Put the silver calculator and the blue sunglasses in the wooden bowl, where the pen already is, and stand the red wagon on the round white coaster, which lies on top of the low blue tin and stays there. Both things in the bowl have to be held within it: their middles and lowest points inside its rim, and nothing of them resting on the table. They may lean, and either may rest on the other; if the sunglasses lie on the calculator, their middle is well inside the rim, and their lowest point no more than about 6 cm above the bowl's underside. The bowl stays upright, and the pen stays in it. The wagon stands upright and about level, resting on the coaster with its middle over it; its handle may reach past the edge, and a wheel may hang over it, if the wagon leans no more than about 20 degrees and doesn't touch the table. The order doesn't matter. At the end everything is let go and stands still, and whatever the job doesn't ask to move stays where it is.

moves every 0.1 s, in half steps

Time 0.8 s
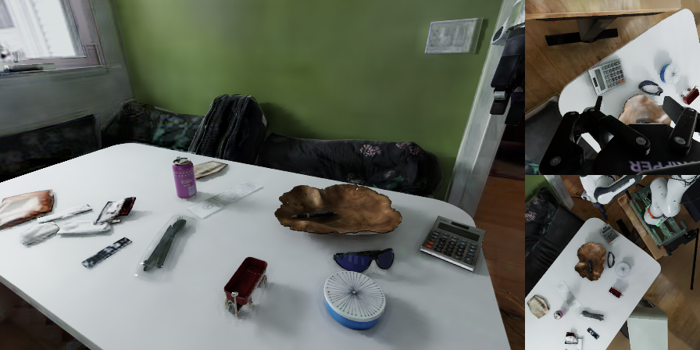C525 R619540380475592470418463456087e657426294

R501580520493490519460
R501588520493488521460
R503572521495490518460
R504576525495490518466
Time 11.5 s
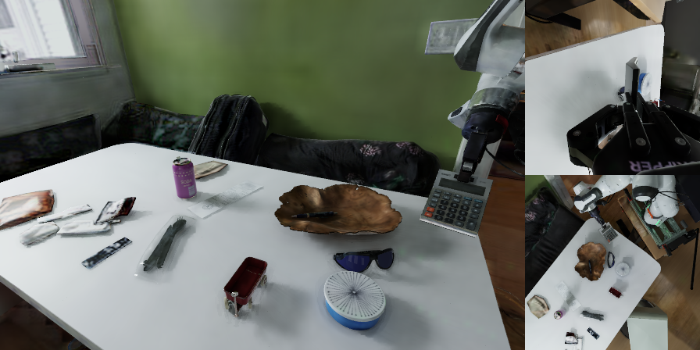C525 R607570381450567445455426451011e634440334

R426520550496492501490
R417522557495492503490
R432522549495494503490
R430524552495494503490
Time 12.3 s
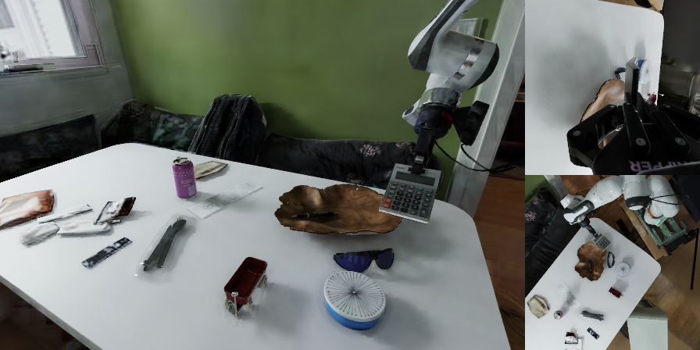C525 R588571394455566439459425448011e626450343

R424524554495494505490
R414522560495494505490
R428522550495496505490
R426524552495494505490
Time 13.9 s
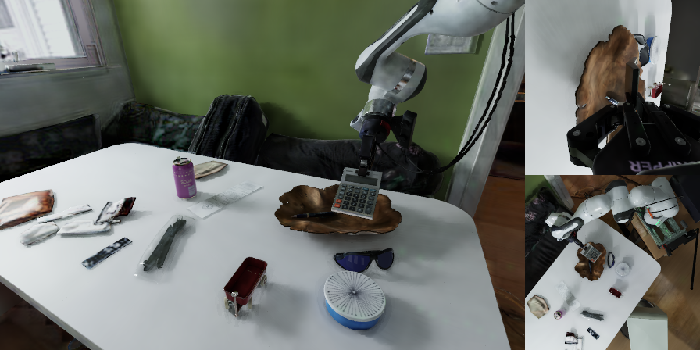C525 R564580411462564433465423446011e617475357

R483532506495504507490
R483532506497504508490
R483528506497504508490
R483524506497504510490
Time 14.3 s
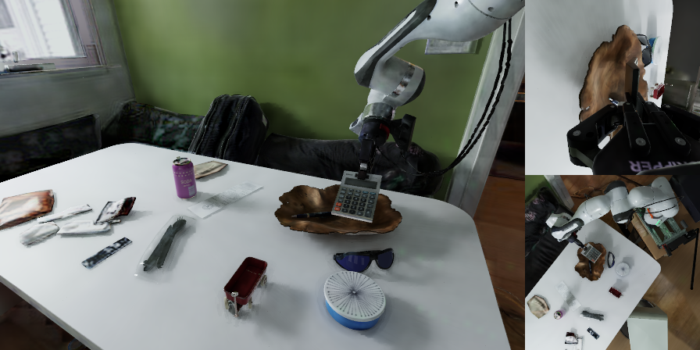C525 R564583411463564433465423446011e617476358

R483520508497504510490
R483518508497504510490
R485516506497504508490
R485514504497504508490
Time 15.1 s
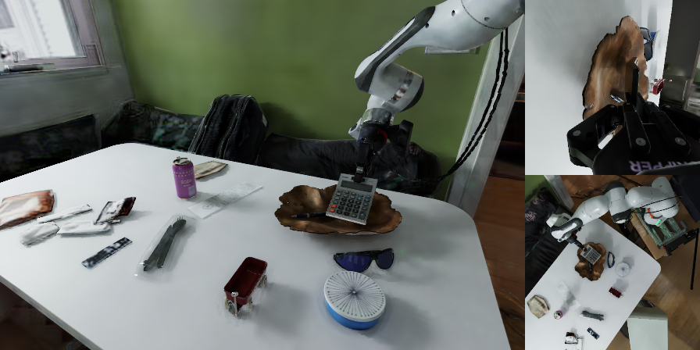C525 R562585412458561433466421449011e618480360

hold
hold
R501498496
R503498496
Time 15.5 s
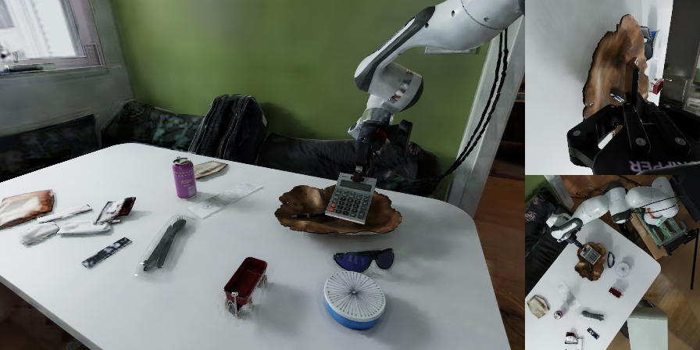C525 R562585412458561433467421448011e618480360

R503500496
R503500496
R503500496
R503500496
R503500496
R504518499
R506538501
R508546503
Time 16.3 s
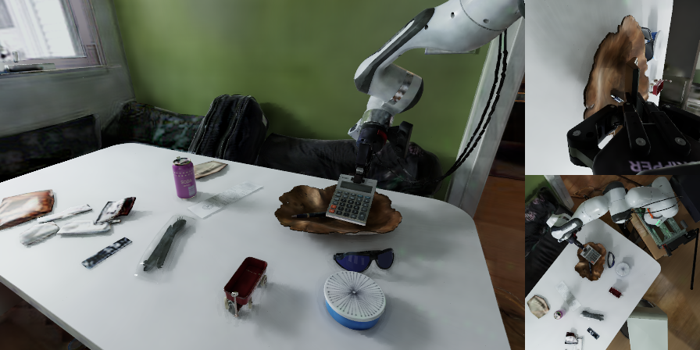C525 R562587411459561432467421449011e618481360

R507552509
R504540515502500498516
R499526518504500499516
R500522514504500499516
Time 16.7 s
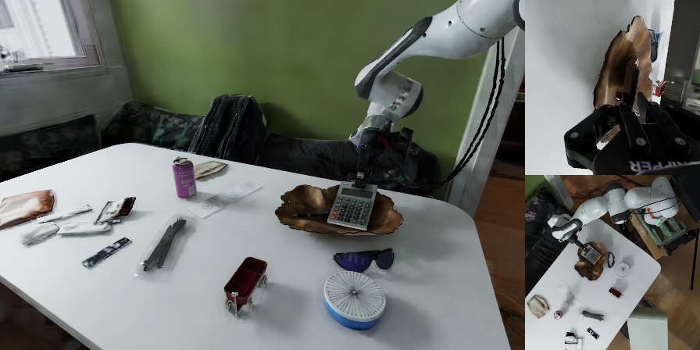C525 R563590411458560432468420450023e618483361

R498520512504500499507
R508502529
R518486545
R525468554
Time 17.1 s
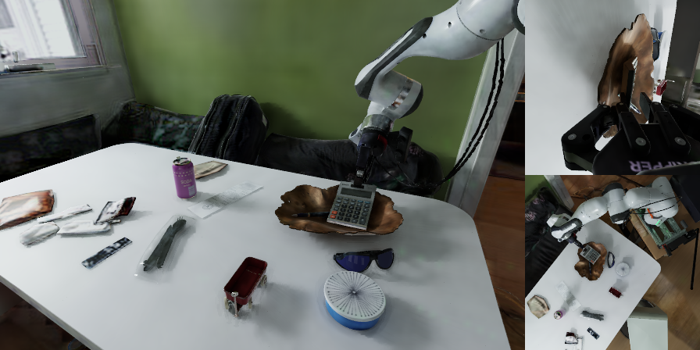C525 R564589414458561433468420448027e619484362

R531452553
R525436524507494495500
R515426496514490490500
R501444454524482487500
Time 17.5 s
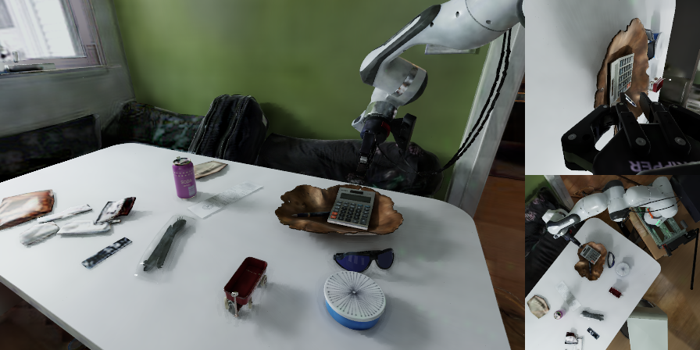C525 R567581419459563434470422445027e620481361

R492462418530476486500
R492484416530480488500
R496500402534478489518
R505508398536478489518
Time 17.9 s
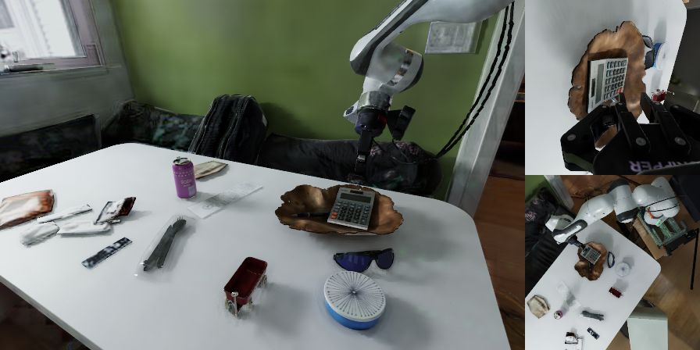C525 R562578409469573439474432431033e615468352

R513508411532482490516
R513504407536480491507
R512502405538478489500
R514498419534482491500
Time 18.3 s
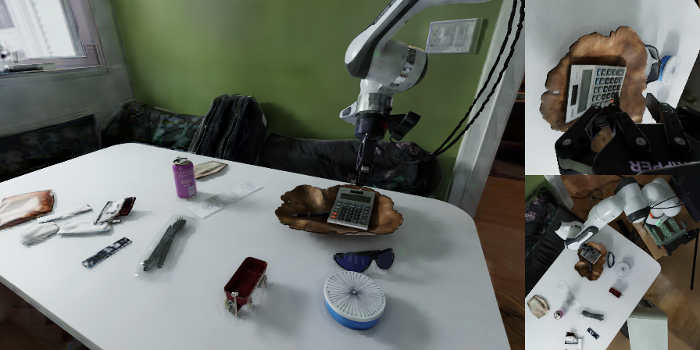C525 R560581397478583448479444420045e612456341

R511496413536480491500
R509498410540476492500
R513498425535480495500
R510496417535478495500
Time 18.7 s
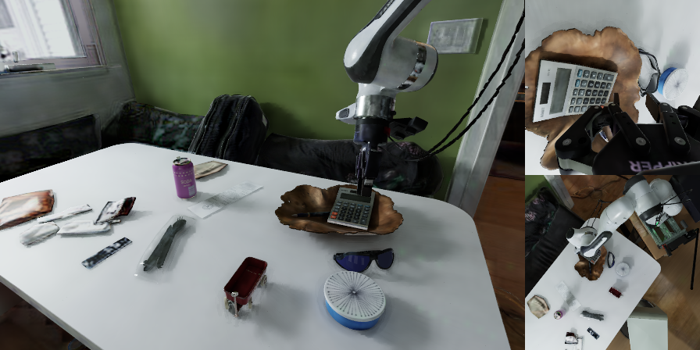C525 R558582386487591460487458410045e612447330

R509496412537476493500
R511496427533480495500
R504494420535480495500
R500494417537480495500
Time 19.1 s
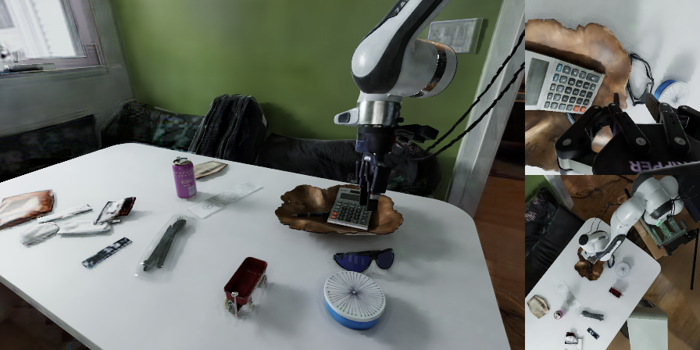C525 R557583375494596473497472404045e613442321

R502492428535484495500
R500490429531484496500
R501490437529486498500
R503490448525490497500
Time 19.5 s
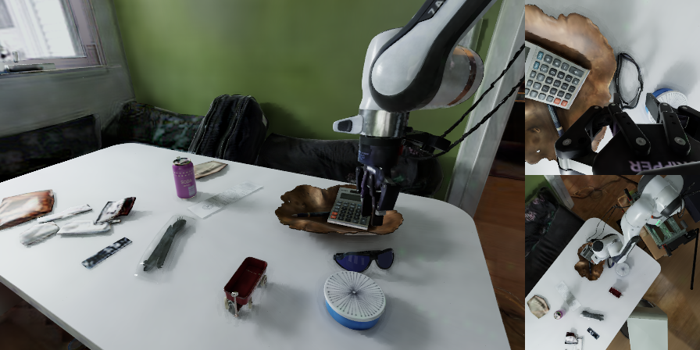C525 R555585365499599486506486401045e614438314

R502490456522492499500
R503488464520494501500
R503486478514496502500
R503486480512498502500
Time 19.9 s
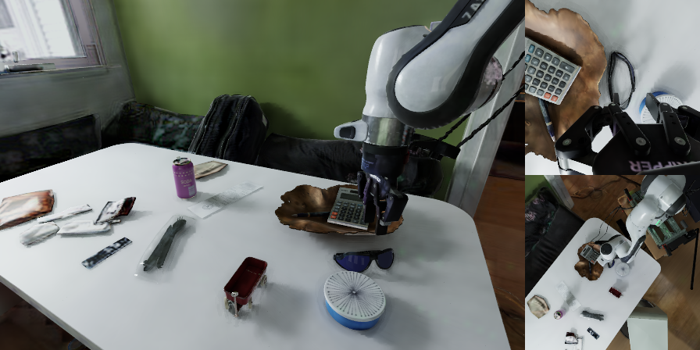C525 R555585360501600492511492401045e615436310

R502486484512498502500
R501488482514498502500
R499490480514496502500
R499490478512496502500
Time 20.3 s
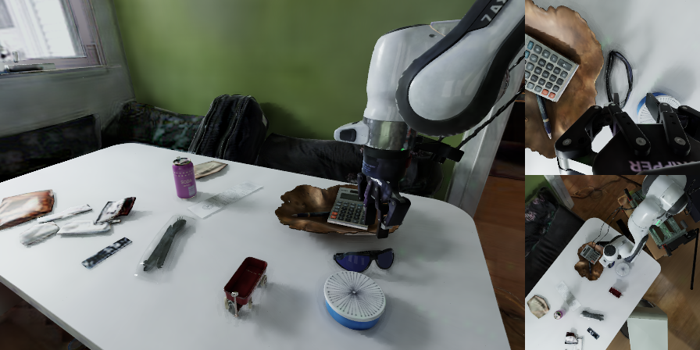C525 R554585358502600496513496401045e616436309

R501488482510498503500
R503486490510500503500
R505486497507502505500
R504486499507502505500
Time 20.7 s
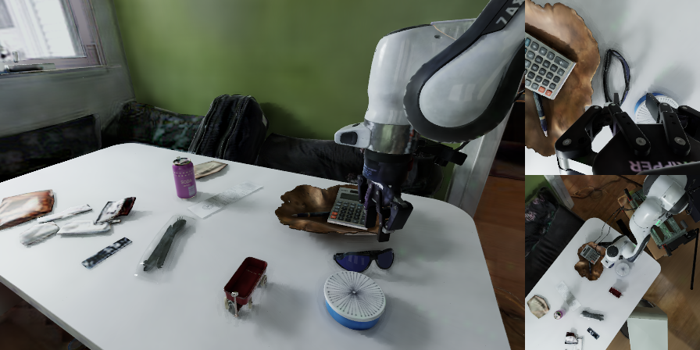C525 R554585356502600498514497401045e616435308

R504486499505502505500
R504486499505502505500
R505488497
R503490496
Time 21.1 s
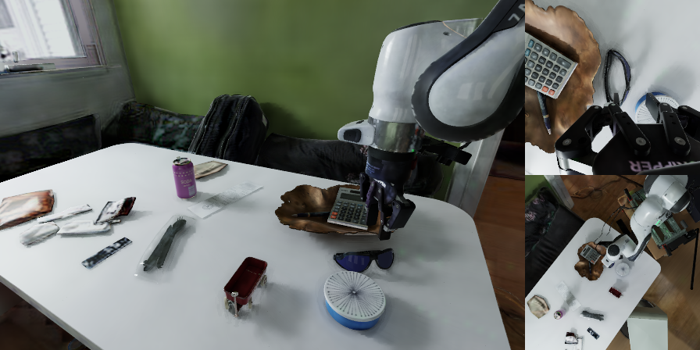C525 R554584356501600500514500401045e617435307

R500494498
hold
hold
R500504502
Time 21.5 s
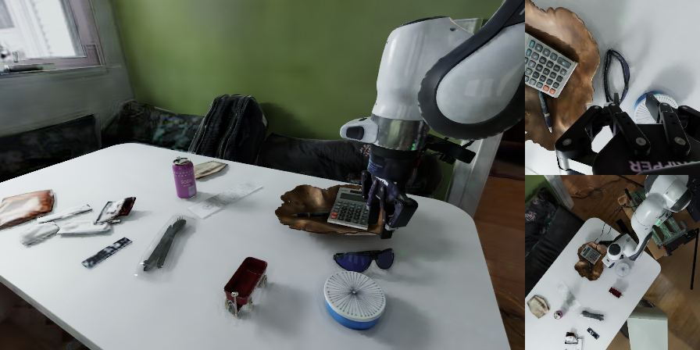C525 R555583356500600500513500401045e618434307

R500504502
R500504502
R500504502
R498504502
R498504502
R498504502
R500528502
R502550502
R502568502500498498500
R500578500
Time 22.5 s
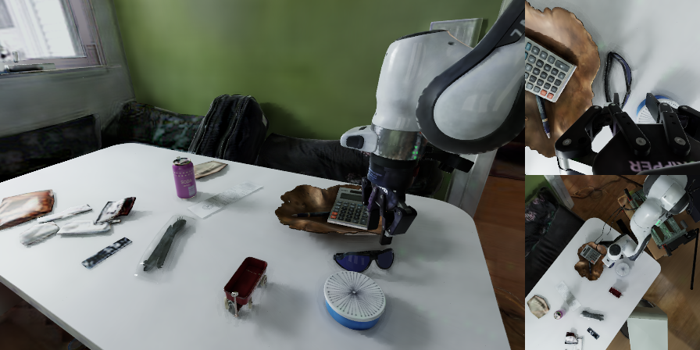C525 R556588356501600501513501401045e615436308

R498570500
R494558501
R491546505
R489538506
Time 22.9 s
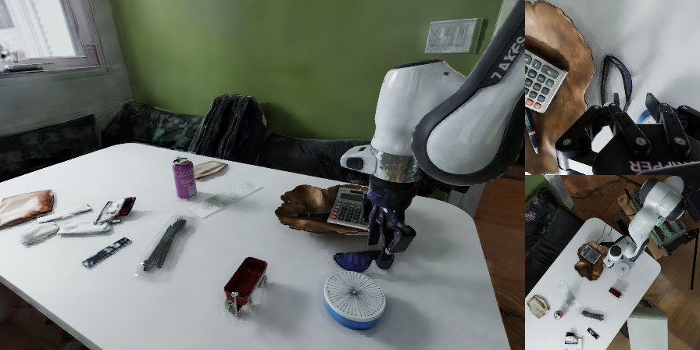C525 R557597355502600502514502401045e609440311

R487538508
R489538506
R489538506
R489538505
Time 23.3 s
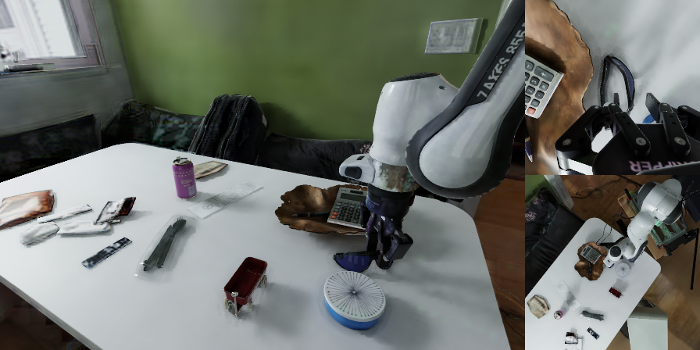C525 R556601356502600502514502401045e606443312

R489528505
R489518505
R489510505
R489506505
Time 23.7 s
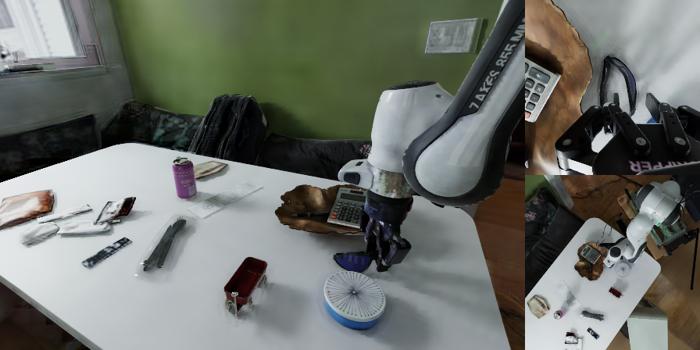C525 R556603356502600502514502401045e604444313

R490506503
R490506503
R492506503496498501460
R496504501498498502460
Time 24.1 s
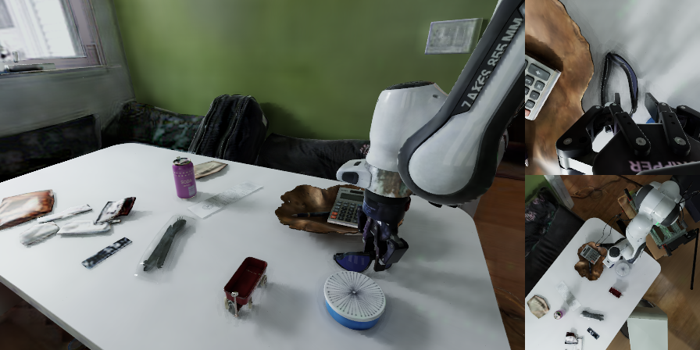C525 R555604356501600501514501401037e604445314

R498502500498498500460
R500500498498500500468
R500476498500500500477
R500450498500500500486
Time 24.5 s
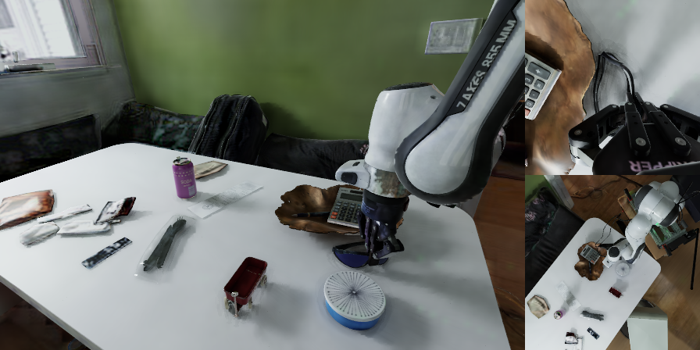C525 R554604357500600501515501401007e604445315

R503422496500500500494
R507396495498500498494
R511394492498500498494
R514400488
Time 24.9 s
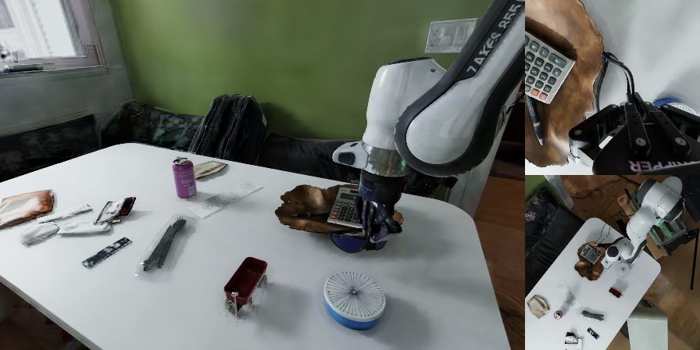C525 R552594358499600500516501401007e609440312

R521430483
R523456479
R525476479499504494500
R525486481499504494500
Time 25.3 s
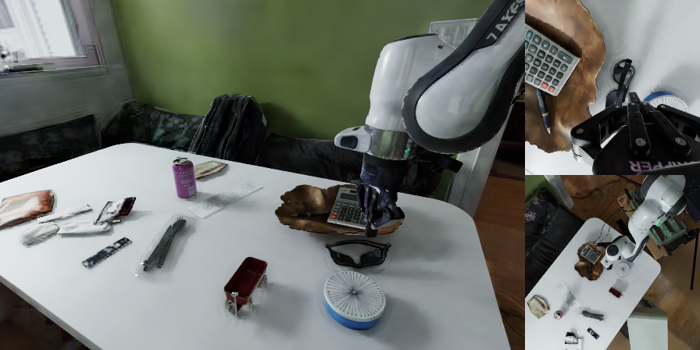C525 R552588358498600500516500401000e614437310

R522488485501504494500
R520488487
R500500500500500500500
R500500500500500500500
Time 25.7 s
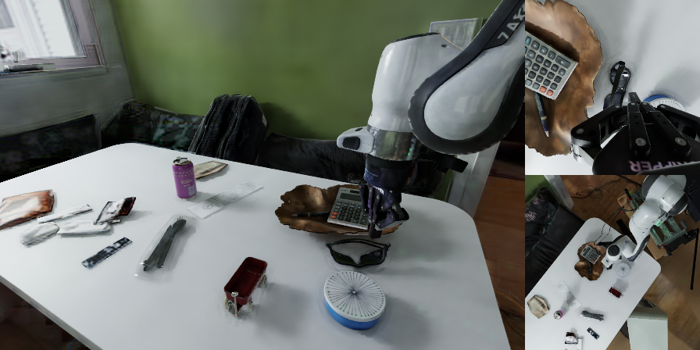C525 R554588357500600500515500401000e615436309

R497502504
R499502504
R493504509500506500526
R488506516500512500526
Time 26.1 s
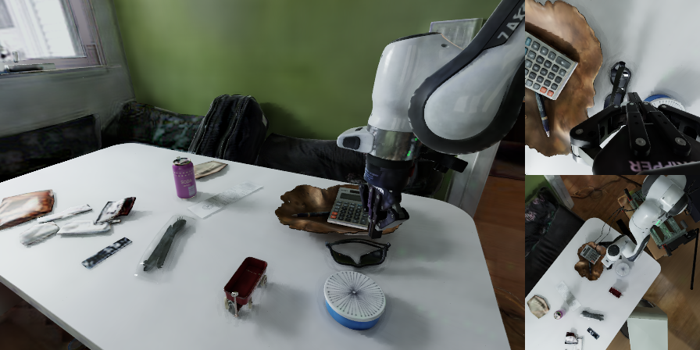C525 R554588357500600501514501401007e615436309

R483508522500518500523
R478510527500520500514
R478512523498516500506
R477516521498514498500
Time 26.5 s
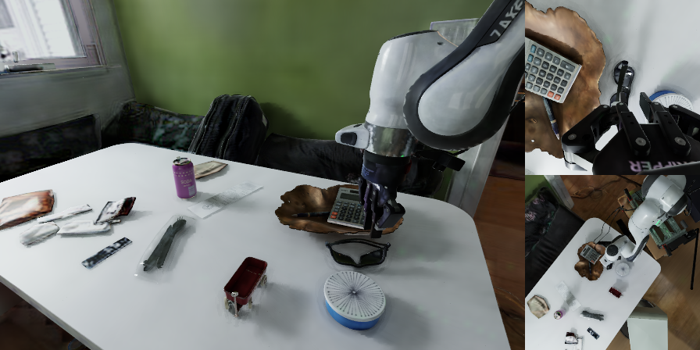C525 R553587359500600501506501400027e614437309

R477520521498514498500
R475520523498516500500
R475520523498516500500
R475520523498516500500
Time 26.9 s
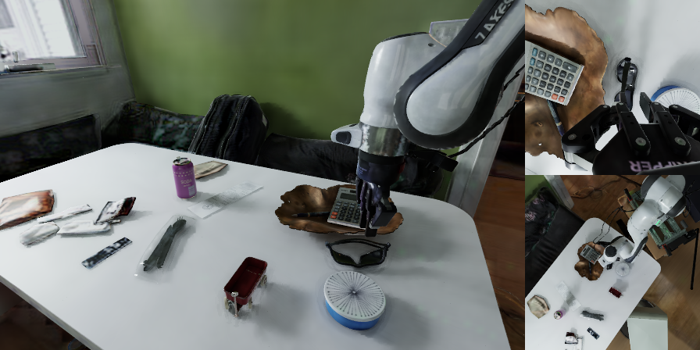C525 R552587361500600501499501400027e613438310

R477520521498514498500
R479518517498510498500
R482518514500506500500
R484516510
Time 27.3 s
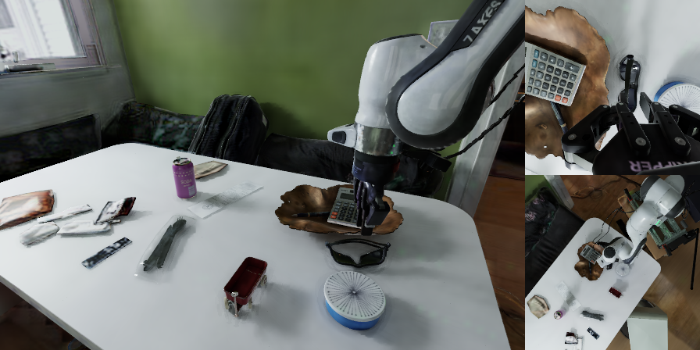C525 R551588363500600500495500400027e611438311

R487516508
R487516508
R487516508
R489514508
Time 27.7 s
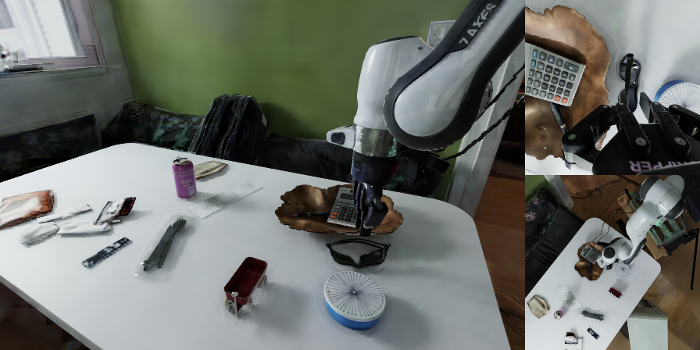C525 R550589363500600500494500400027e611439311

R491512509
R493506507
R497502506
hold
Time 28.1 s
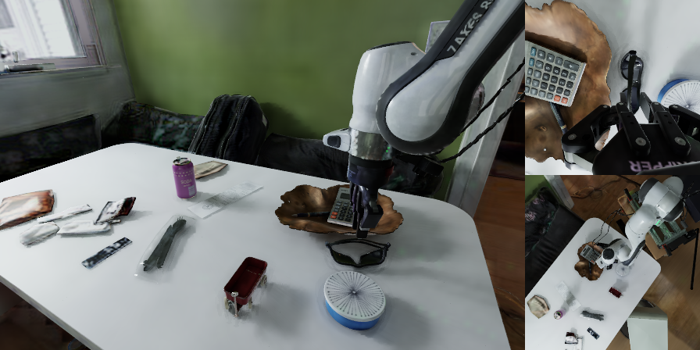C525 R549590364501600500494500400027e609440312

hold
hold
hold
hold
R502498498
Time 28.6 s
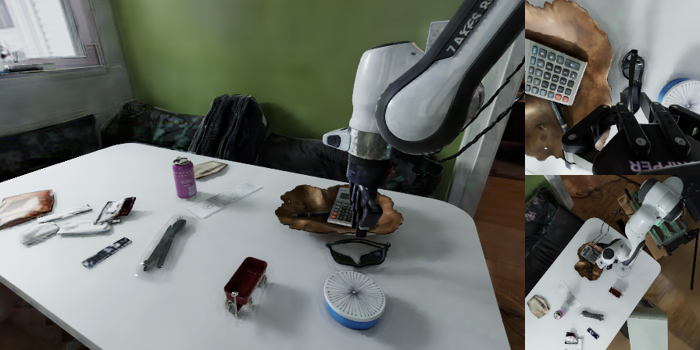C525 R549590364500600500494501400027e609440312

R503498496
R503498496
R503498496
R503508496
R503520496
R502528498
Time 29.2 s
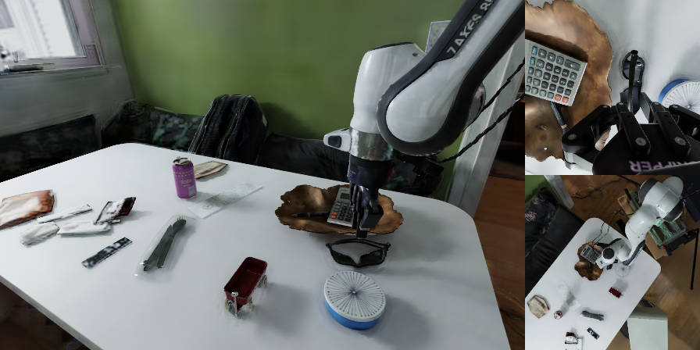C525 R549591364500600501494501400027e608441312

R500536498
R498532498
R496532499
R496530499
